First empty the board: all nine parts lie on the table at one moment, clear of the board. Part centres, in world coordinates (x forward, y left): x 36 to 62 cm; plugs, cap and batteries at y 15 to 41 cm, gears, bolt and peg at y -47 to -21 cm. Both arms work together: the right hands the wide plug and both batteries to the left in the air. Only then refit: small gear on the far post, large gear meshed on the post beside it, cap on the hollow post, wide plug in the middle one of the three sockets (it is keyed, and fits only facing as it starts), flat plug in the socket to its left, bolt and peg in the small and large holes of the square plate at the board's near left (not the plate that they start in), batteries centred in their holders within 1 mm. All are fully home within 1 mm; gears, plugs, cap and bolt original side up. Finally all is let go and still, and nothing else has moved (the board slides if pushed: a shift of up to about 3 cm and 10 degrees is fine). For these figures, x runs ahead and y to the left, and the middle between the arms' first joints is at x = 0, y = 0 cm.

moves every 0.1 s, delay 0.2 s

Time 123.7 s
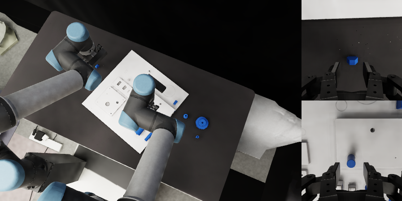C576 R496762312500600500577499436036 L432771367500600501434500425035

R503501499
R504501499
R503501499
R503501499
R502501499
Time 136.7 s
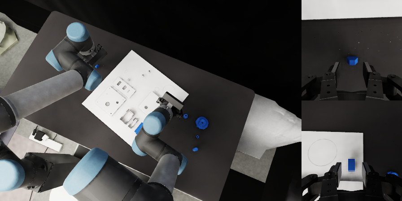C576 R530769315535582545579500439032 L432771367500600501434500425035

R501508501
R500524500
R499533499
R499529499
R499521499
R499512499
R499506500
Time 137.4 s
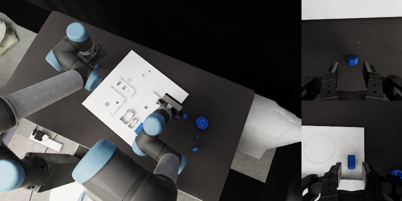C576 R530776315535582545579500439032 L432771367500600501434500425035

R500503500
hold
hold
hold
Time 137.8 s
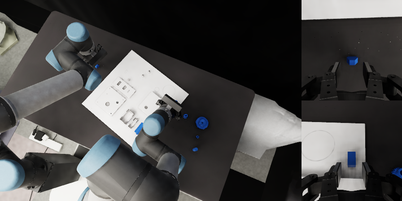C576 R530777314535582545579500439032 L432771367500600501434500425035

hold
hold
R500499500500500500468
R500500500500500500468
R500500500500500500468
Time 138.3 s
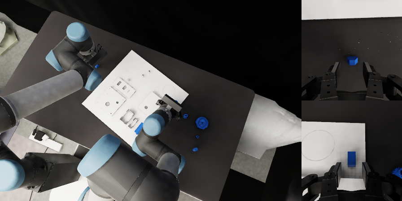C576 R530778314535582545579500439032 L432771367500600501434500425035

hold
R500500500500500500476
R500500500500500500489
R500493500500500500489
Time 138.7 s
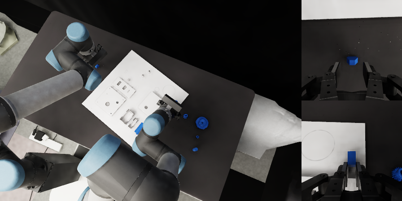C576 R530778314535582545579500439011 L432771367500600501434500425035

R500487500500500500489
R500482500
R500478500
R500481501
R501479501
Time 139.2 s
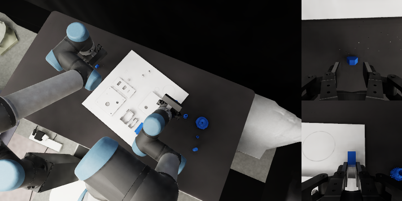C576 R530775314534582545579500439011 L432771367500600501434500425035

R501478501
R501476501
R501475501
R501479501
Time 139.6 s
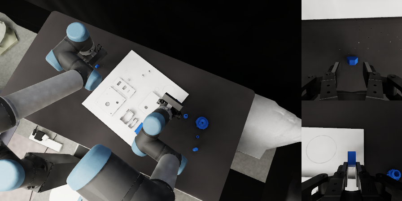C576 R530770314534582545579500439011 L432771367500600501434500425035

R501484501
R501490501
R501494501
R501496501
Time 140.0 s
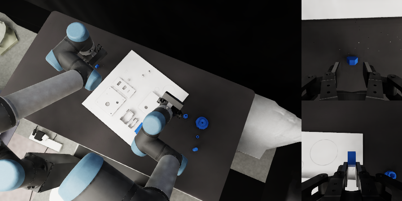C576 R530766314534582545579500439011 L432771367500600501434500425035

R501497501
R501498501
R501498501
hold
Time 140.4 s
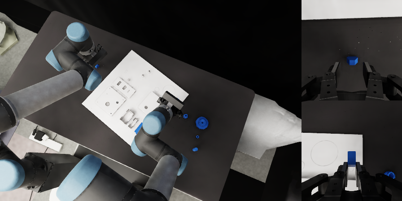C576 R530765314535582545579500439011 L432771367500600501434500425035

hold
hold
hold
L505499495499499498500
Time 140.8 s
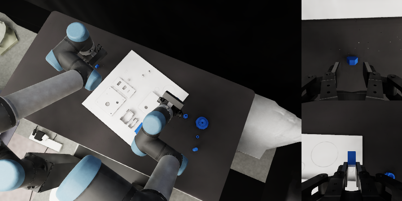C576 R530765314535582545579500439011 L432771367500600500434500425035

L519496483497494492500
L538491465494489483500
L558481444489483474500
L573470425484479466500
L579459411479478462500
L575452406476480463500
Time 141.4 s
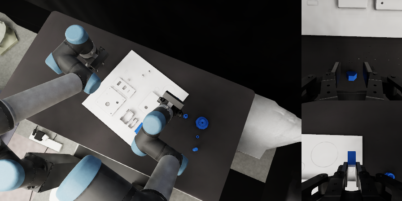C576 R530765315535582545579500439011 L442769358515599495442505419035

L564450411476483467500
L547457427480488474500
L530468450486493483500
L517479469491496490500
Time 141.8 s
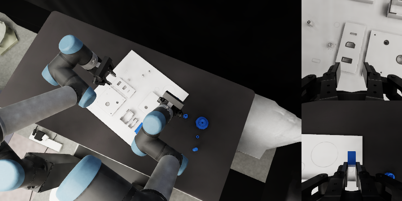C576 R530765315535582545579500439011 L459759337545588483458503409035

L509488484495498495500
L504493492498499497500
L502495496
L501496498
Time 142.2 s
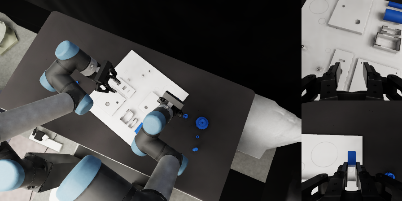C576 R530765315535582545579500439011 L463754330552582478462500408035

L501497499
L501498499
hold
hold
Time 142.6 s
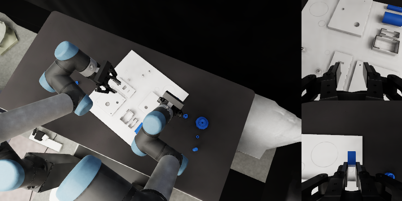C576 R530765315535582545579500439011 L463754329553582478462500408035

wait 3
R499501500500499500490
R497502502499496500490
R493504504497492500490
R488505506495487500490
R483507509493482500490
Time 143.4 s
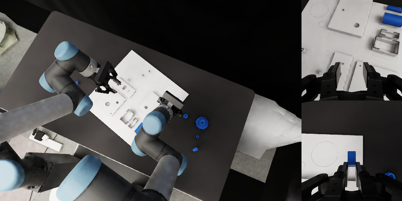C576 R530765315534582546581500441011 L463753329553582478462500408035

R478508512491477501490
R473508514490471501490
R468508515489467501490
R464507516490462501490
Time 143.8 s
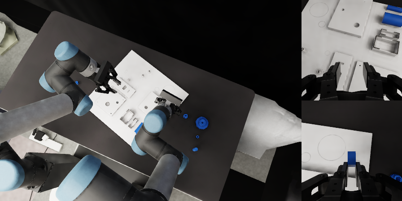C576 R525768316526586544589497454011 L463753329553582478462500408035

R460505516490459502490
R456503516491456502490
R453501515492454503490
R450498514494452504490
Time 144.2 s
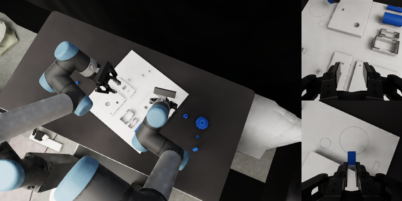C576 R517770320511590542599495484011 L463754329553582478462500408035

R448496513496451504490
R447493511498450505490
R447490510501451506490
R447487508503452507490
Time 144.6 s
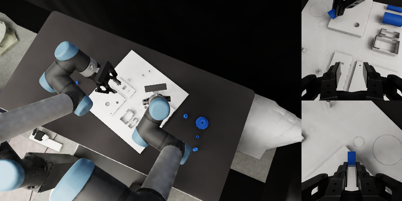C576 R505771322492593537597499524011 L463754329553582478462500408035

R448484507505454507490
R450482506506456508490
R452480505507459508490
R456479504508462508490
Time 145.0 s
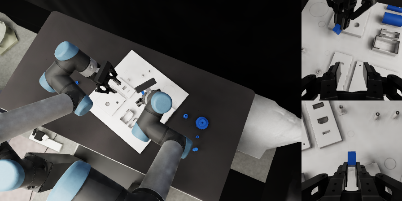C576 R492769324472591531580504560011 L463754329553582478462500408035

R459478504509465508490
R463478503509469507490
R468479503509473507490
R473481502509478506490
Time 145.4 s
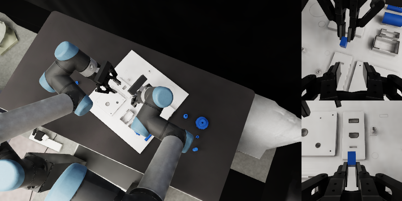C576 R481765324457587525557505582011 L463754329553582478462500408035

R479484502507483505490
R485487502506488503490
R490490502504492502490
R494493502503496501490
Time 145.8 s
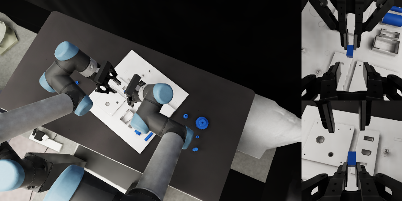C576 R475762324448583522542502591011 L463754329553582478462500408035

R497494502502498500490
R499495502
R499496502
R500496502
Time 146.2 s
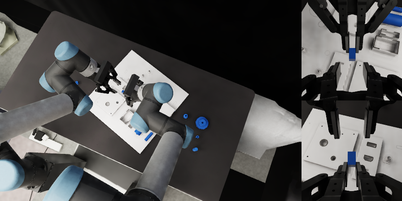C576 R474761324447582522539501592011 L463754329553582478462500408035

R500497502
R500498501
hold
hold
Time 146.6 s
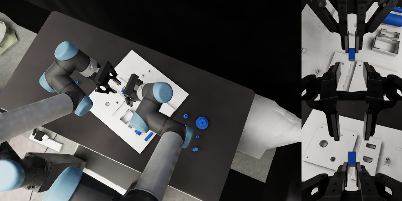C576 R474760325447582522539500592011 L463754329553582478462500408035

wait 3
L504506499
L511517496
L515523494
L513521494
L509516495
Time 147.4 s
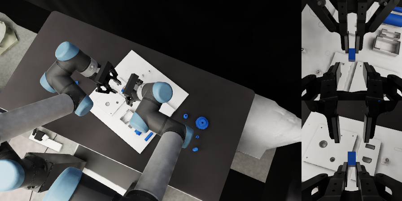C576 R474760325447582522539500592011 L465755329553582478462500408035

L505510496
L503506497
L501504498
L500502499
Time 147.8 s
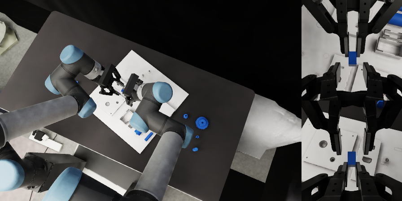C576 R474760325447582522539500592011 L467759328554582478462500408035

hold
hold
hold
hold
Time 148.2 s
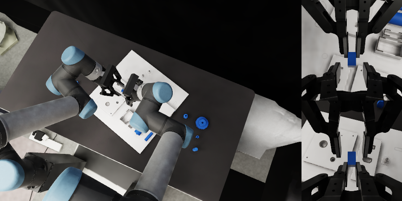C576 R474760325447582522539500592011 L467760328553582478462500408035

hold
L500498501
L500498501
L500498501
L500498501
L500498501
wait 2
L501500500500501499465
L500500500500501499465
L500500500500501499465
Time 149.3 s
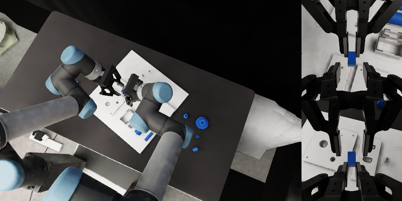C576 R474760325447582522539500592011 L467759328553582478462500408035

hold
L500501500500500500474
L500501500500500501488
L500501500500500501488
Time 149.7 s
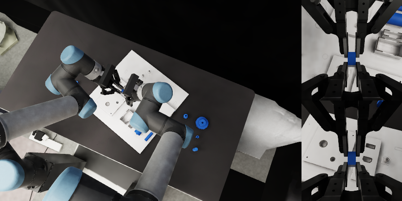C576 R474760325447582522539500592011 L467759328554581478461501408012

L500501500500500501488
R500500500500500500524
R500500500500500500524
R500500500500500500524
R500500500500500500524
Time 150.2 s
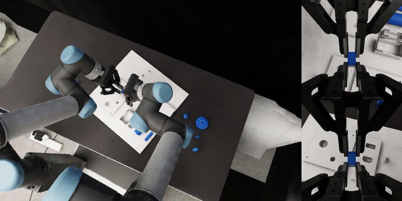C576 R474760325447582522539500592011 L467759328554581477461500408012

R503495499500500500538
R506490498500500500523
R509485496500500500517
R511482497500500500517
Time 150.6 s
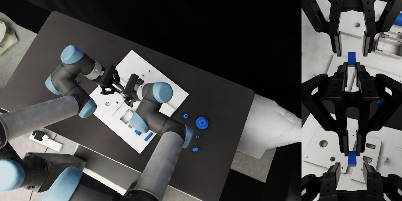C576 R474760324447582522539500592035 L467759328553582478461500408012

R509485498500500500510
R507488499
R505492500
R503494500
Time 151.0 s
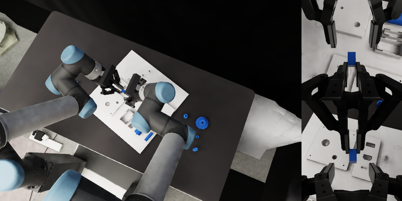C576 R476757323447582521539501592052 L467759328553582478461500408012

R502496501
R502496501
R501497501
R501497501
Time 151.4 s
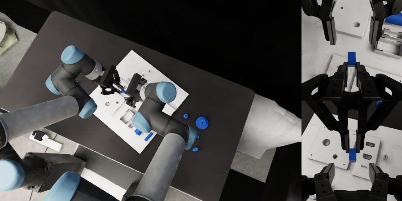C576 R476756323446582521539501592052 L467759328553582478461500408012

hold
hold
hold
hold
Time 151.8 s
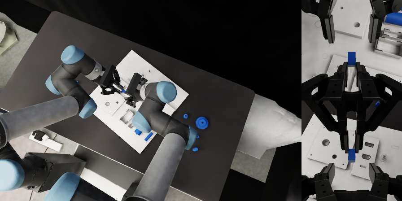C576 R477755324447582522539500592052 L467759328553582478461500408012

hold
R500502499
R500502498498502500500
R500504495496504500500
R500505492493508499500
R500507488491511499500
R500508484488515498500
R500509481486519498500
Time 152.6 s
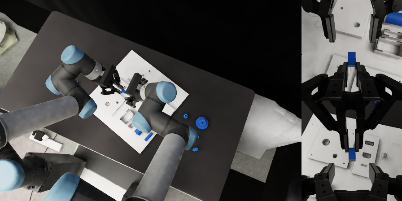C576 R477756323448583521543504590052 L467759328553582478461500408012

R501511478483522497500
R501512475482525497500
R502513473480528496500
R502513471480531495500
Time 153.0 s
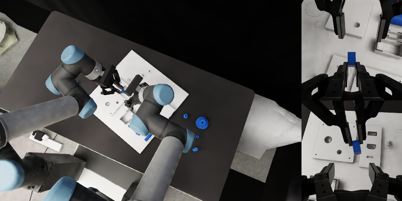C576 R478758318453586519557513581052 L467759328553582478461500408012

R503513469479533495500
R504513467479536494500
R505513466479538493500
R506513465480539492500
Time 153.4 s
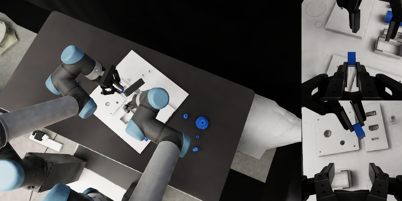C576 R479761311461591515576523561052 L467759328553582478461500408012

R507513464481540492500
R507512464482541491500
R508512464483541491500
R508511465485542490500
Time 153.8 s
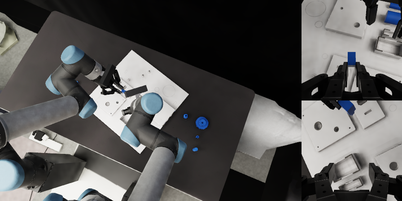C576 R481764303471595510592525529052 L467759328553582478461500408012

R508510465486541490500
R508509467488540490500
R508508468490539490500
R508507470491537490500
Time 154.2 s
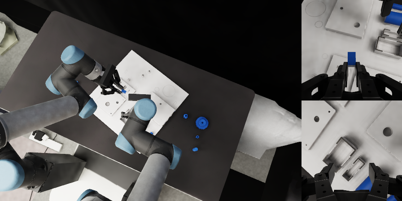C576 R483766295482598506598519492052 L467759328553582478461500408012

R508506471492535490500
R508506474494532491500
R507505476495529492500
R506504479496525493500
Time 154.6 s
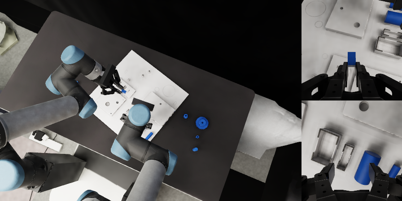C576 R485768288491600503592509462052 L467759328553582478461500408012

R505503482497521494500
R503503486498517495500
R502502489498512496500
R500502493499508497500
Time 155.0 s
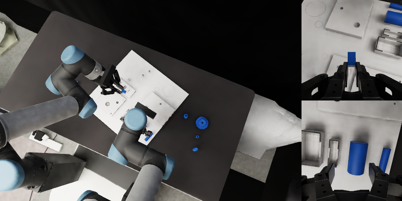C576 R487768284497600501583503444052 L467759328553582478461500408012

R500501495499504498500
R499501497
R499501498
R499501499
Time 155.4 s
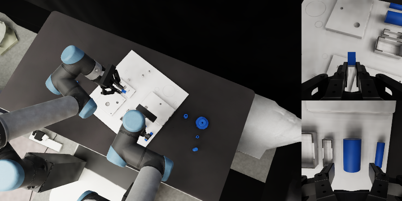C576 R488769282500600500579500439052 L467759328553582478461500408012

R498501499
R498501499
hold
hold
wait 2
